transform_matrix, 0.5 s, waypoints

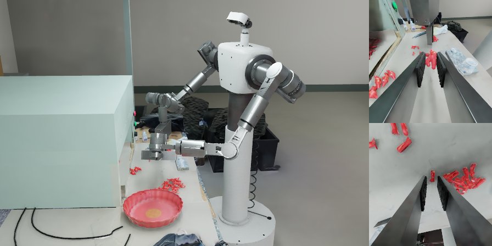R 420 -106 22, -1 0 -100, -58 -82 0, 17. L 488 78 94, -32 -84 -44, -93 37 -2, 18. Camera 953 1673 878, -33 -88 -34, -94 35 0
right matrix: 0.818 -0.575 -0.005 0.420 -0.575 -0.818 -0.001 -0.106 -0.003 0.004 -1.000 0.022; gripper: 0.017
left matrix: -0.174 -0.930 -0.323 0.488 -0.400 0.367 -0.840 0.078 0.900 -0.017 -0.436 0.094; gripper: 0.018

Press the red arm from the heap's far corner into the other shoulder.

right matrix: 0.824 -0.567 -0.005 0.419 -0.567 -0.824 -0.002 -0.104 -0.003 0.005 -1.000 0.014; gripper: 0.015
left matrix: -0.174 -0.930 -0.324 0.488 -0.399 0.367 -0.840 0.078 0.900 -0.017 -0.435 0.094; gripper: 0.000
